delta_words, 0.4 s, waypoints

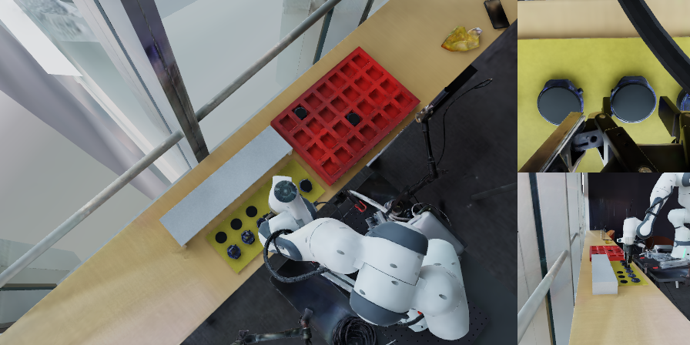R 84 1432 258, 0 100 0, -74 0 -67, 51. Camera 1466, 1 96 28, 100 -1 0

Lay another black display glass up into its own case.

R up 2 tipaway 0 close 18
